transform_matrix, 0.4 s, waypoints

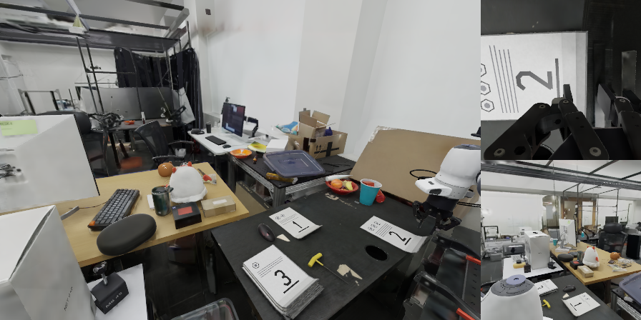R 242 -367 88, 6 -1 -100, -99 13 -6, 35. Camera 241 588 615, 72 -60 -36, -64 -77 0
matrix: -0.128 -0.990 0.059 0.242 -0.992 0.128 -0.014 -0.367 0.006 -0.060 -0.998 0.088; gripper: 0.035

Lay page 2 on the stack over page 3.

matrix: -0.078 -0.993 0.088 0.234 -0.997 0.078 -0.004 -0.366 -0.002 -0.089 -0.996 0.093
